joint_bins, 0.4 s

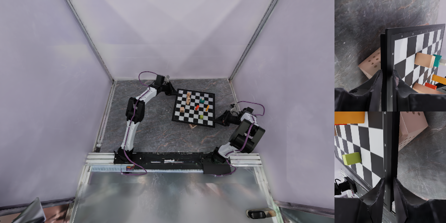R joints -37 89 49 -46 -55 -11, 256 -324 99, 51 64 -57, -14 -59 -79, 12. L joints -23 141 116 -17 35 -45, 508 -44 99, 34 -77 -55, -7 -60 80, 12. Camera -157 4 982, 49 3 -87, 1 -100 -3

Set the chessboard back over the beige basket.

128 132 125 134 128 127 0 128 130 126 133 129 128 0
